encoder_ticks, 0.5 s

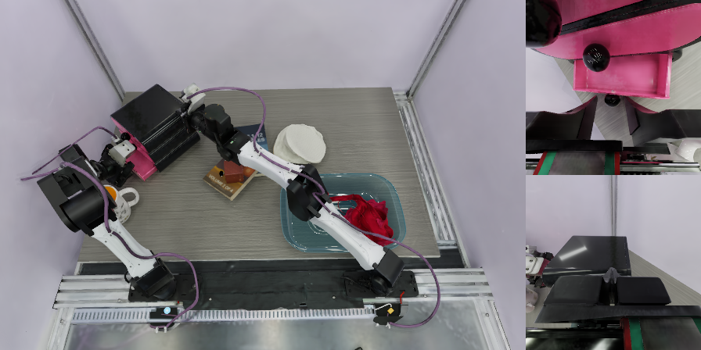R joints 50 164 155 12 0 0, 499 283 200, 64 76 5, 77 -64 -1, 0. L joints 38 111 63 -11 44 74, 395 496 38, 72 -32 -62, -60 -73 -32, 55. Camera -182 17 951, 51 0 -86, -1 -100 -1
2615,3913,3817,2179,2046,2047,0,2486,3311,2770,1918,2547,2884,55

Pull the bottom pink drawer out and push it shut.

2615,3925,3814,2143,2045,2048,0,2495,3246,2815,1819,2552,2862,56
